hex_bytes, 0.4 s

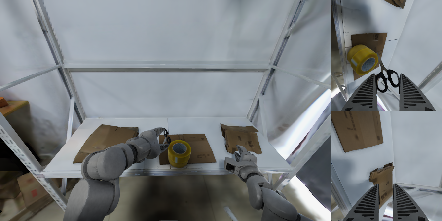R 402 574 502, 26 36 89, 10 -93 35, 37. L -1 440 459, 44 46 77, -29 -74 61, 64. Base. Camera 673, 1 54 84, 100 -1 0

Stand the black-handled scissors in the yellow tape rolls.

800800800800800800AF56F78859438BE6D73E0CE9800800800
